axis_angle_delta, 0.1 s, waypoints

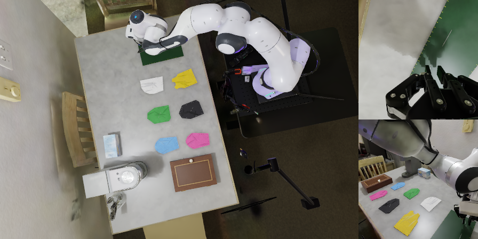R 626 -388 32, 0 0 -100, -40 92 0, 22. Camera 574 223 1414, -2 -10 -99, -97 23 0

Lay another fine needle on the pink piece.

position: 0.6 -0.1 -0.6; rotation: 0.24 -0.24 0.94 1.0; gripper: 2.2
